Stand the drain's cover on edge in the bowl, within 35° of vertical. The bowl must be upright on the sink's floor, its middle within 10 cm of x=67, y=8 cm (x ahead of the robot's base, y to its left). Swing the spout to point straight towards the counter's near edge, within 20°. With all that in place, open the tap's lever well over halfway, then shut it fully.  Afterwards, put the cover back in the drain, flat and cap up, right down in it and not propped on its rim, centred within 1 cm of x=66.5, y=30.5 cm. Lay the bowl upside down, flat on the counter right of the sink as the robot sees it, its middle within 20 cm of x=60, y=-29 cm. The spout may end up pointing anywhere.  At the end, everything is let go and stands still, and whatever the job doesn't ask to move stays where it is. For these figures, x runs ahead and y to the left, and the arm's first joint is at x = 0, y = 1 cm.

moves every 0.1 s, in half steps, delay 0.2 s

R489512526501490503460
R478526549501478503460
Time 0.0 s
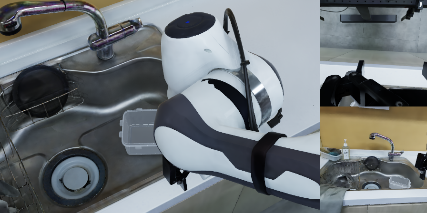C554 R520680335514598483414503449088e589577262

R470534568502472505460
R465540585503468503468
R461542594503466503477
R463538595503466503486
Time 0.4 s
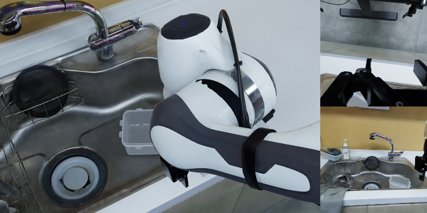C554 R518683339513598485419502441063e586576265

R462538597503464503495
R461538599503464503500
R462536597503466503500
R461538599503464503500
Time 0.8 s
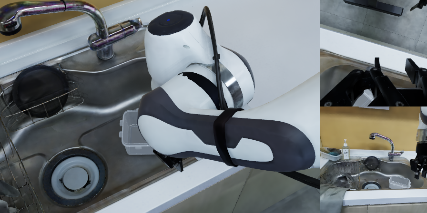C554 R513689350512599488430500429044e579576276

R461540601505464504500
R464538598505466504500
R464540598505464504500
R463540600505464504500
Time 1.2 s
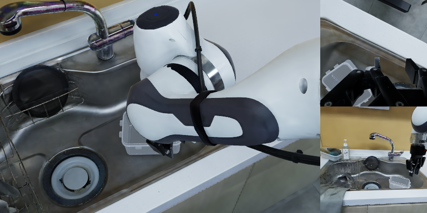C554 R507695362511599492443500418044e572577286

R464540598505464504500
R464546598505464504500
R465552596505464504500
R466554592505466504500
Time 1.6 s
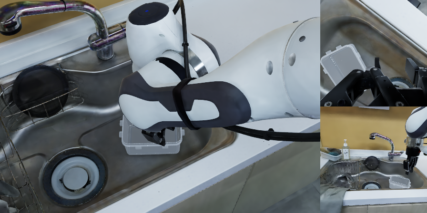C554 R502700373510599495457499410044e566580296

R469564587505466504500
R471572581505466504500
R474576574505466504500
R478584565505470504500
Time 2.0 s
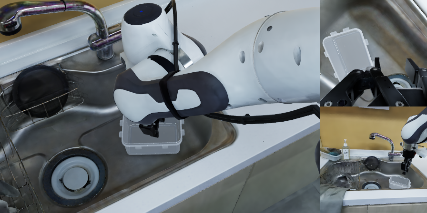C554 R497709384507600497473499404044e561585305

R482590556505472504500
R484586547505474504500
R488564536504480502500
R490554533504484502500
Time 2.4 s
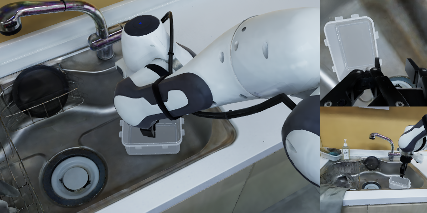C554 R495721390505600499486500401044e556591314

R489544530504486502500
R492540529505486502500
R493536525504488502500
R494532524504488502500
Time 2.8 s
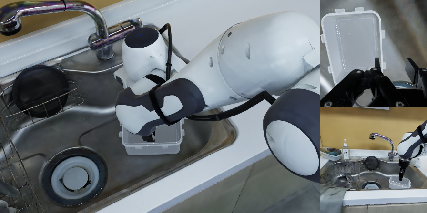C554 R494730393505600500493500400044e554595319

R494526524504490502500
R494522524503490503500
R495520522503492503500
R496520520503492503500
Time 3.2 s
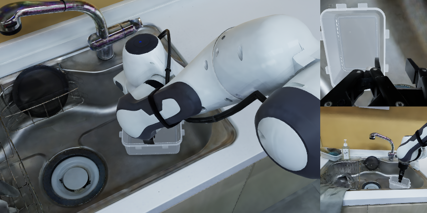C554 R493734394504600500497500400044e552598321

R494520519504492502500
R493514516504494502500
R494510515504494502500
R494504515504496502500
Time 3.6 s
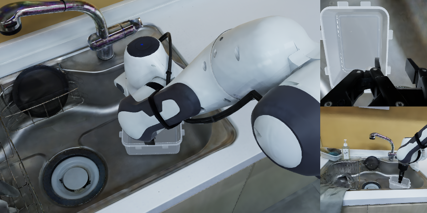C554 R493737395504600501499501400044e552599323

R495502515
R496502514
R496502514
R497502512
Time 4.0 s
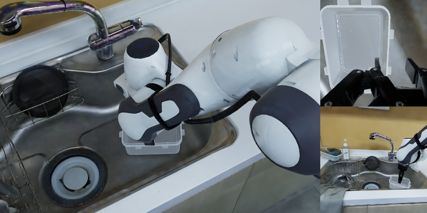C554 R493738395504600501500501400044e552600323

R499502508
R498502504
hold
hold
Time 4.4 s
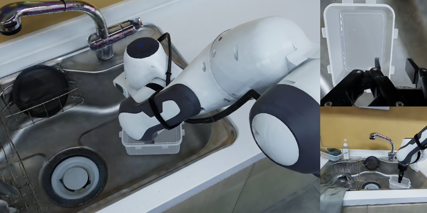C554 R493738396503600502501502400044e552600324

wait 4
R503520499
R505538498
R506550496
R507542499
R507536499
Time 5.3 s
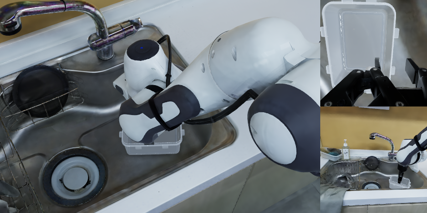C554 R492740396503600502501502400044e551602325

R508528501503502499500
R507524503
R507522503
R508522501
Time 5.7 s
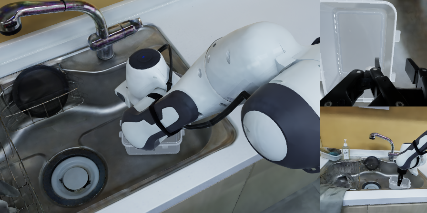C554 R493746396503600502502502400044e550604327

R508522501
R508522501503504497500
R508520501503504497500
R507512503503504497500
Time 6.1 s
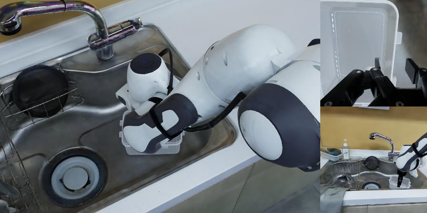C554 R493749395502600502503502400044e550606328

R505506502503504497500
R505502502503506497500
R504500502502506496500
R505500502502506496500
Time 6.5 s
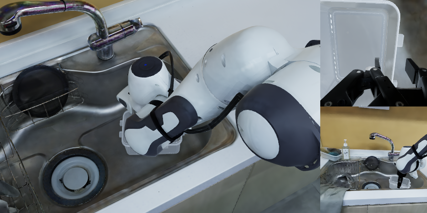C554 R493751395502600502503502400044e549607329

hold
hold
hold
hold
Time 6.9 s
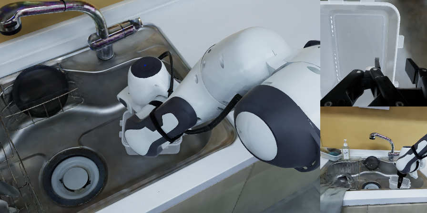C554 R494751396503600503501503400044e549607329

hold
hold
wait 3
R501500498500498500460
R501500498500498500460
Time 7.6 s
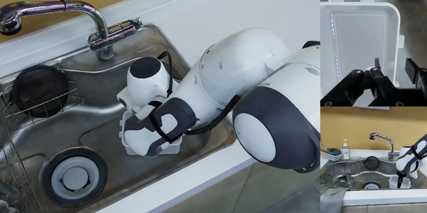C554 R494751396504600504500504400044e548607328

R501500498500500500460
R501500498500500500468
R501500498500500500477
R501500498500500500486
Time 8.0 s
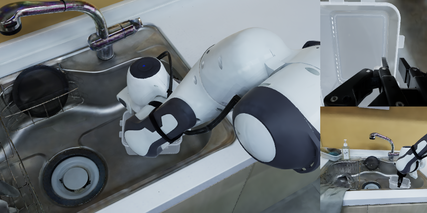C554 R494751396504600504501504400019e548607328

R501500498500500500494
R501500498500500500494
R501500498500500500495
hold
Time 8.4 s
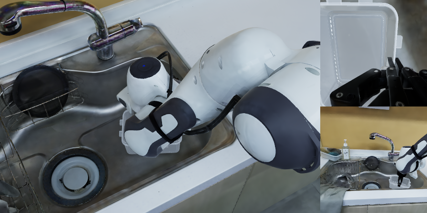C554 R494751396504600504501504400006e548607328

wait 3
R497480501500510500495
R496458505500520500495
R488456512502534501495
R483456519502544501495
R476466520501550503495
R473478521498552504495
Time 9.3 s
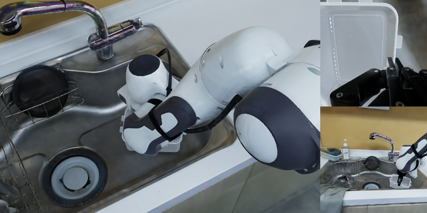C554 R493749397504600504490505401006e548606328

R471486522498554504495
R469492526498554504495
R466498529498554504495
R464502528498554504495
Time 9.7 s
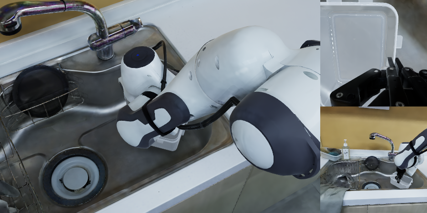C554 R491745400504600505466506406006e546606326

R463506530498556504495
R463506530498556504495
R463506530498554504495
R464504532498554504495
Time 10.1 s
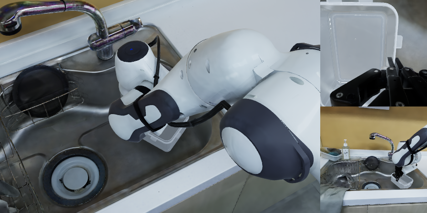C554 R487744403504600504442506419006e543608326

R464504532498554504495
R462504532498554504495
R463510530498554504495
R464514528498554504495
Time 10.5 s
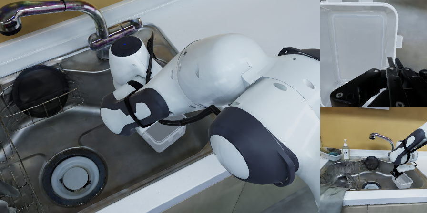C554 R484744407505600504422506438006e540611326

R472514520499540502495
R478520515497528501495
R483522510497520503495
R486524507497518503495
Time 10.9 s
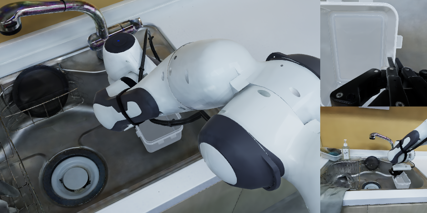C554 R481745410505600504410506457006e537615327

R488524508497516503495
R486524507497514503495
R486524507497514503495
R485520504498512504495
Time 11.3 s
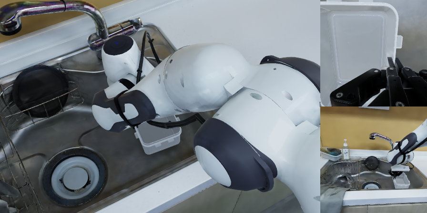C554 R480748411505600504407506465006e536617327

R487516505498508504495
R487510505498506504495
R487506505
R487504505
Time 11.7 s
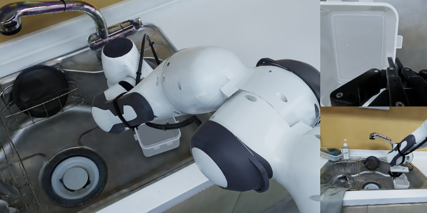C554 R480750411505600503405506468005e535619328

R487504505
R489504504
R494504504
R497504503
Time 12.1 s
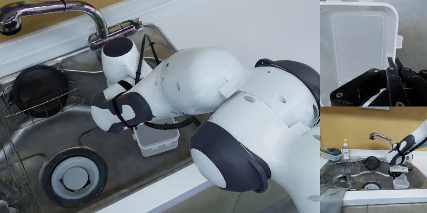C554 R479750411504600503405505470006e534620328

hold
hold
hold
R503498497
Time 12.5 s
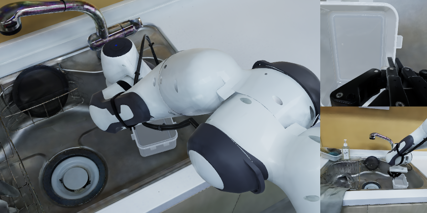C554 R478751412504600503404504471006e534621328

R503498497
R503498497
R503498497
R502498496
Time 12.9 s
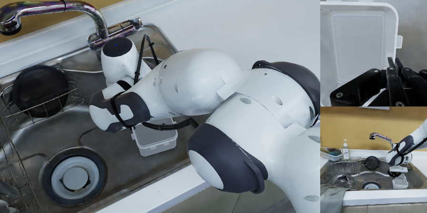C554 R478751412504600503405504470006e534621328

hold
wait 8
R501496498500500500540
R501494498500500500540
R501484498500500500540
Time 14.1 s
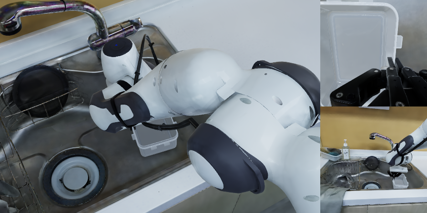C554 R478751412504600503405504470006e534621328

R501476498500500500540
R499436493495508502540
R498400490490518502540
R485406480484532506540
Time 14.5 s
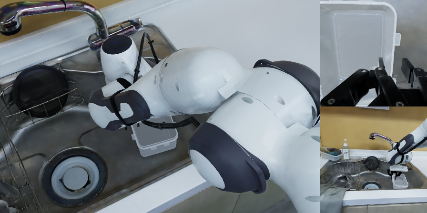C554 R478749412504600503405504470037e534619328

R471424472482542507538
R461464465481548509530
R453496462479550508521
R447514462479552508513
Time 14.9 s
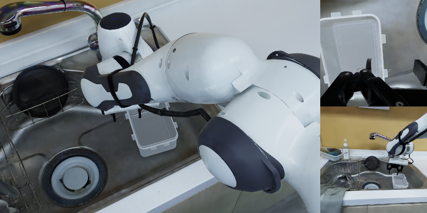C554 R475735408500600494401499483071e537613325

R442518464478552510500
R440520467478552510500
R441520470476552509500
R442522473476554509500
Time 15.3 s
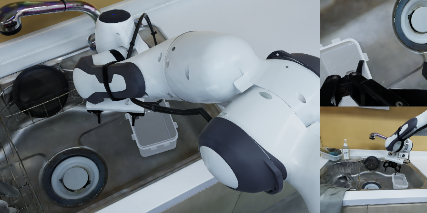C554 R468733401492598484401493508088e537613325

R441522474476554509500
R441526474476554509500
R441528474476554509500
R441536474477554507500
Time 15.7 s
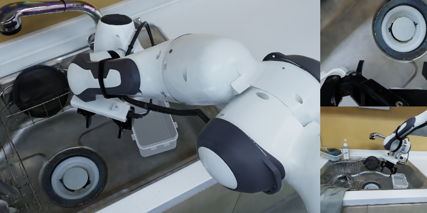C554 R459734394482595475406490532088e536614325

R442542477477554507500
R443558482479554508500
R444572484479556508500
R450590489482552507500
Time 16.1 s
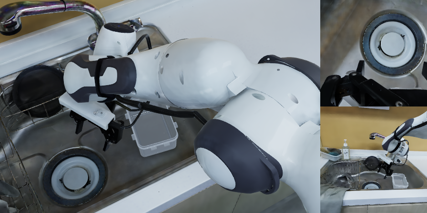C554 R451736387471590469417492555088e535616326

R459602493482548505500
R466602498485544504500
R472594505488538503500
R474582510490532502500
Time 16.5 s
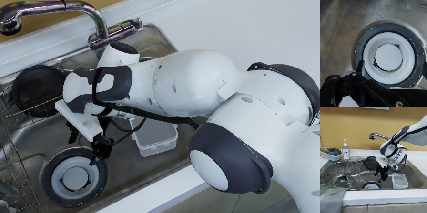C554 R444745382460585467431495572088e533622328

R476568516492526503500
R479556519495522502500
R480550520497520503500
R482544521497520501500
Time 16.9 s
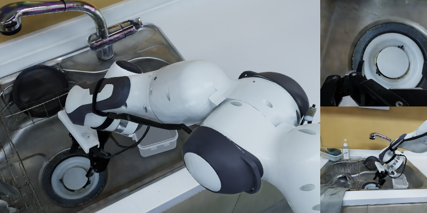C554 R441755380455583467439499579088e532628330

R485542520497518501500
R486540518497518501500
R488540519497516501500
R488540519498516499500
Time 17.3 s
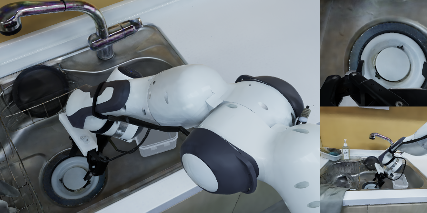C554 R439759380452581467443500582088e531631331

R489536519500514500500
R491530520500514500500
R494526519500512500500
R496524520500512500500
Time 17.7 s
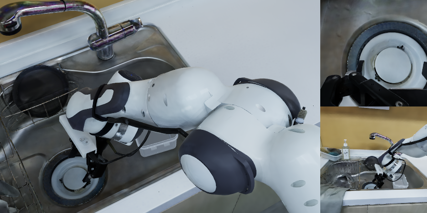C554 R438761380451581467445500583088e531633332

R496522520501512498500
R496522518501512498500
R496520514501508498500
R498516510
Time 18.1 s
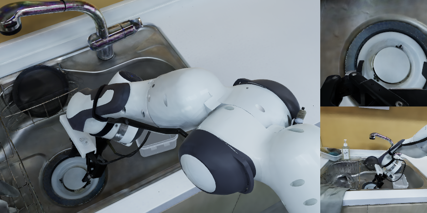C554 R438762381450581469447500585088e531634332

R498508505
hold
hold
R503496499
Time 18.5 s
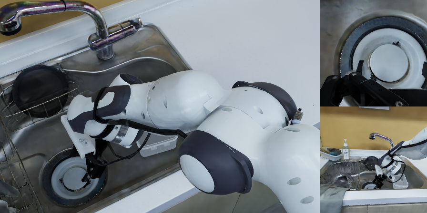C554 R437765382449581470449500586088e531636333

R503498497
R505500498
R505500498
R503498497
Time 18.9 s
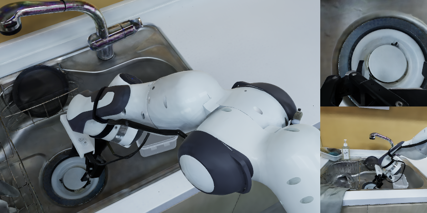C554 R437765383449581470449500586088e531637333

R503498497
R503498497
R503498497
R503498497
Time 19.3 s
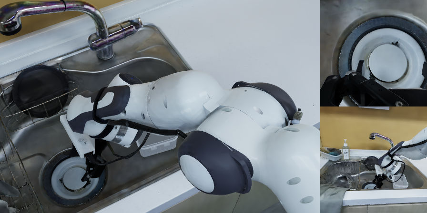C554 R437765383450581470449500586088e530637333

R503498497
R503498497
R503498497
R503498497
R503498497
R503498497
R492512492
R481524488
R481524489
R474534489
R471538492
R469540497
R470536504
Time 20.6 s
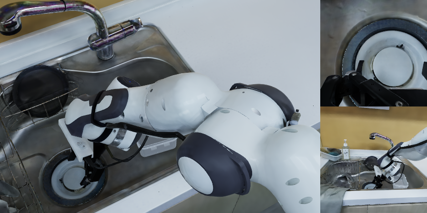C554 R436766380450581469448501586088e530637333

R474536510
R478534515
R480534515
R481534514
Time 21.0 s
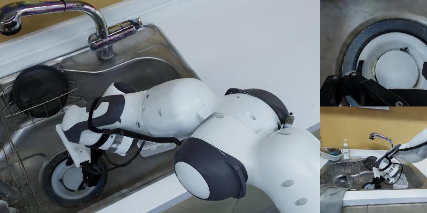C554 R435770378451581469448502586088e528640332

R481536514
R482534512
R482528512
R482524512
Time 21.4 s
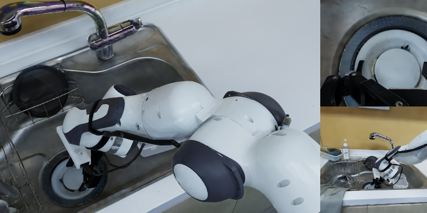C554 R435772378451581469448502586088e528642333

R481518514
R483516514
R484516513
R484516511
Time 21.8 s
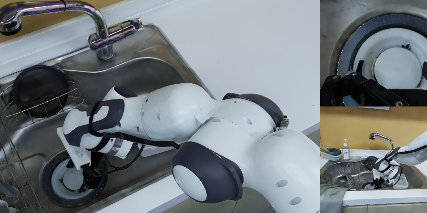C554 R434774378451581469449502586088e528644333

R485516509
R489512506
R494506504
R497500503
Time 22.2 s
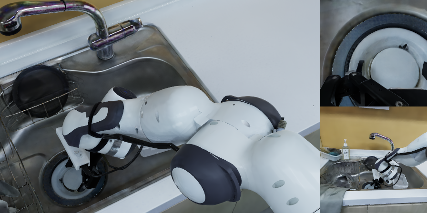C554 R433775379450581470449501586088e527646333

hold
R502496501
R503496499
R505498498
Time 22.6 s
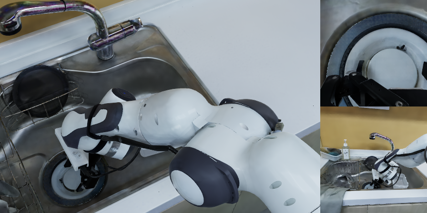C554 R432776380450581470449500586088e527647333

R505498498
R505498498
R505498498
R505498498
R505498498
R505498498
R505498498
R505498498
R505498498
R503498497
R503496499
R503496499
R501496498
R501496498500500500460
R501498498500500500460
R501498498500500500460
R500500500499500502460
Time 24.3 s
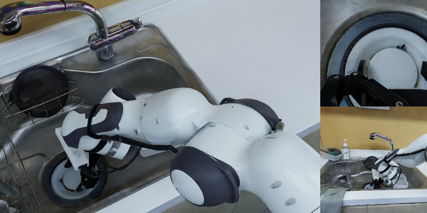C554 R432776380450581470449500586081e527647333

R500502500499500502460
R499500502499500502460
R497500501499500502460
hold
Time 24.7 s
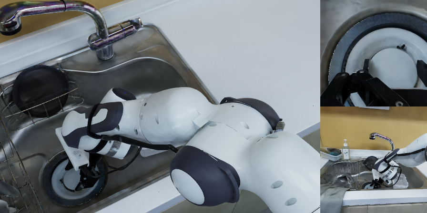C554 R433776380450581470449500586073e527647333

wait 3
R496494498
R496486498
R496476498
R498466499
R499456497
R500448496
R502428495498500499490
